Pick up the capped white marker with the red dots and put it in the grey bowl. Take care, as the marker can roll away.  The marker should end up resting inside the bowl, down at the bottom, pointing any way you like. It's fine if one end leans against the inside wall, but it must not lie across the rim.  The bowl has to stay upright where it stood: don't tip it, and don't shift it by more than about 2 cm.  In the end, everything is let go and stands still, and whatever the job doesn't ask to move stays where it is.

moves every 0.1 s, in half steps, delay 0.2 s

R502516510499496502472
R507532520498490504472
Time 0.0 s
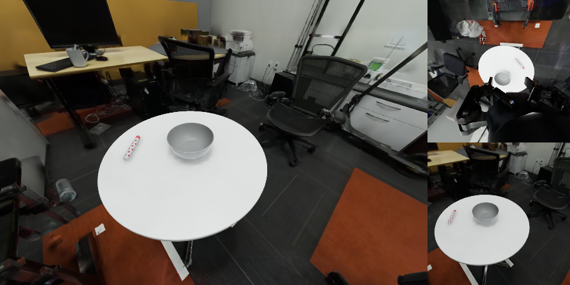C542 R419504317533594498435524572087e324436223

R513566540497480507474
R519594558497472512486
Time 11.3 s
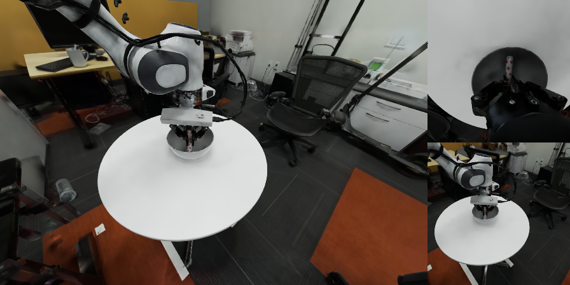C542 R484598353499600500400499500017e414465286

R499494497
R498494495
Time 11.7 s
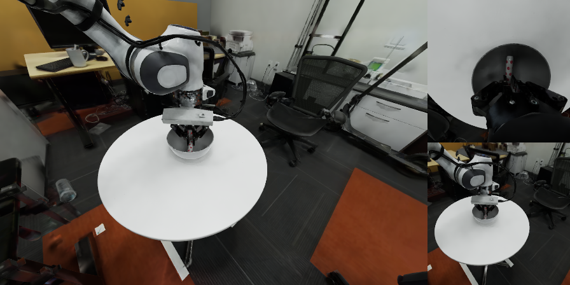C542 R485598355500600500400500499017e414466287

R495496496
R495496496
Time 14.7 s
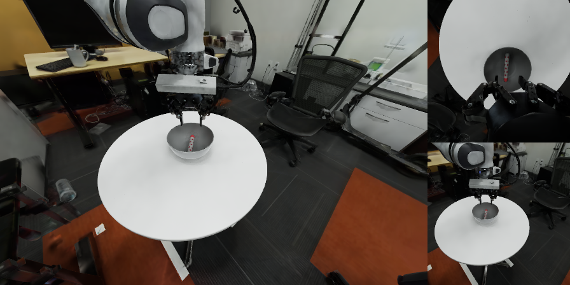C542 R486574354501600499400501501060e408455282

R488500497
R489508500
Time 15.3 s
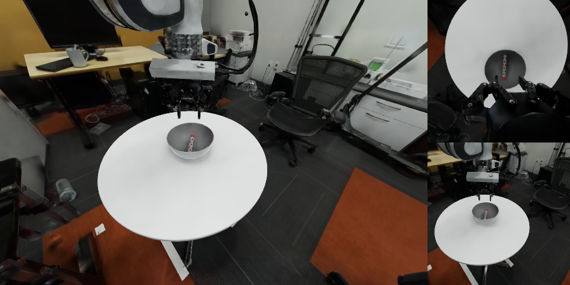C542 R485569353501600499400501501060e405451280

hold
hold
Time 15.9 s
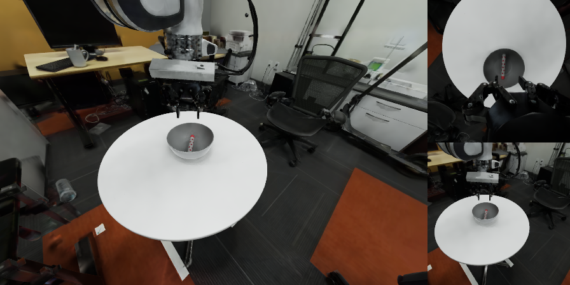C542 R484569354500600500400500500060e405451280

R504502502
R504502502
R504502502
R504500502
R504500502
R504500502
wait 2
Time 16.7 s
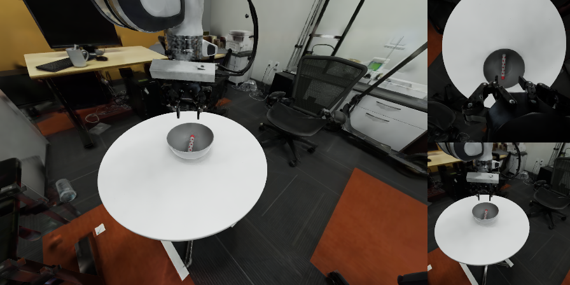C542 R484569354500600500400500500060e405452280

hold
hold
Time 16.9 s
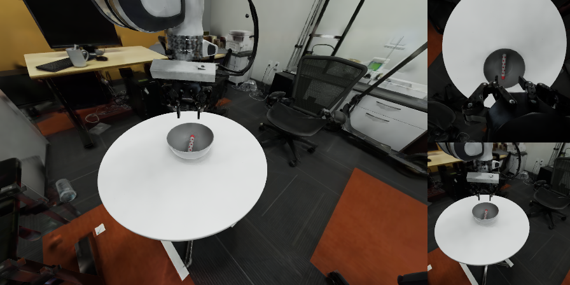C542 R484569354500600500400500500060e405452280

hold
hold
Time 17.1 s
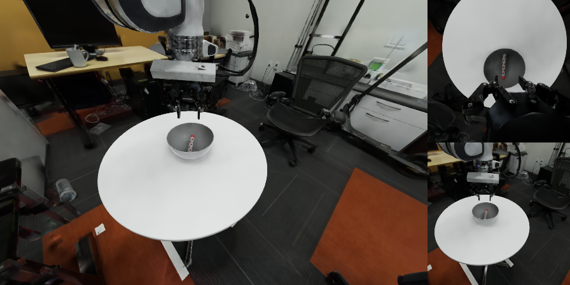C542 R484569354500600500400500500060e406452280

hold
hold
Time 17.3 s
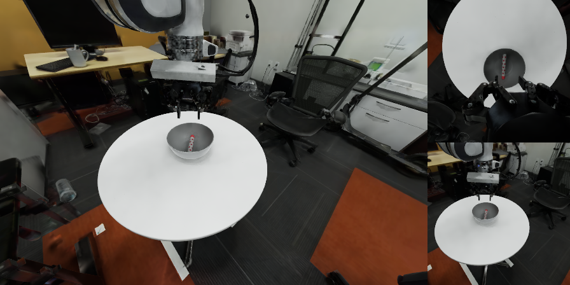C542 R484569354500600500400500500060e406452280

hold
hold
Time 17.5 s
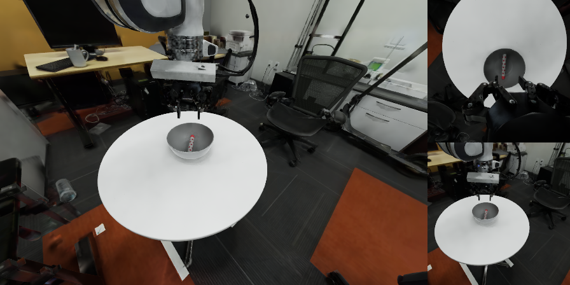C542 R484569354500600500400500500060e406452280

hold
hold
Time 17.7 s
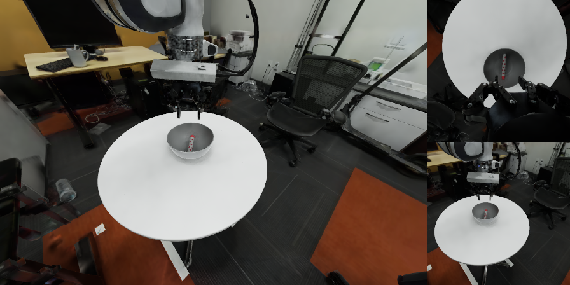C542 R484569354500600500400500500060e406452280

hold
hold
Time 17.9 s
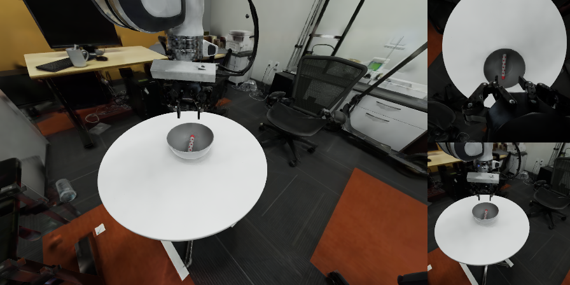C542 R484569354500600500400500500060e406452280

hold
hold
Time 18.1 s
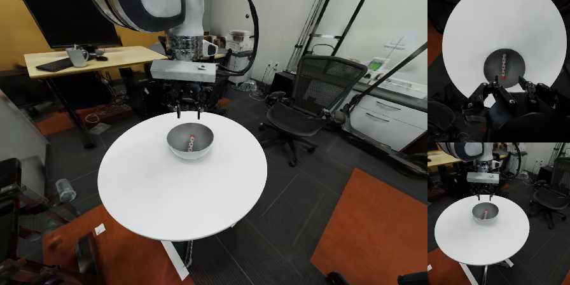C542 R484569354500600500400500500060e406452280

done
